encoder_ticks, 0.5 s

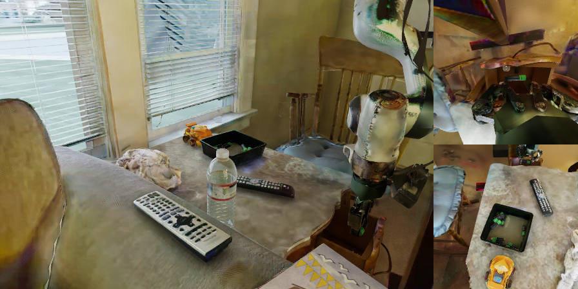R joints -34 64 26 -140 -125 142 117, 251 69 -35, -3 -12 -99, 14 98 -13, 50. Camera 222 786 449, 50 -77 -40, -83 -55 2
1661,2772,2347,460,631,3666,3376,50

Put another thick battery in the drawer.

1664,2932,2311,599,556,3659,3387,11
